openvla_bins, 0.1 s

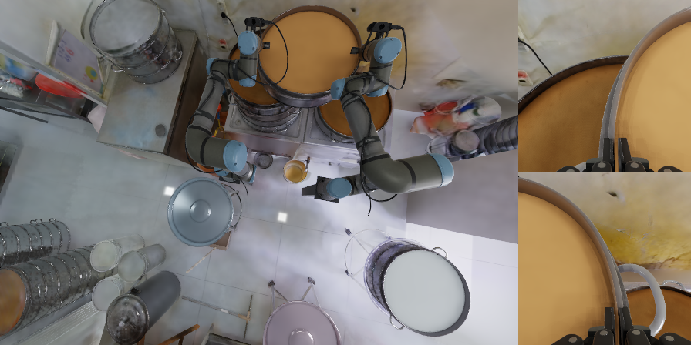R 507 -607 839, 18 -58 79, 98 14 -12, 8. L 3 -678 894, 17 -59 79, 98 14 -11, 7. Camera 1308, -10 -14 -99

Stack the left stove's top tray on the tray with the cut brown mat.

149 132 125 128 128 128 1 149 131 125 128 128 128 0
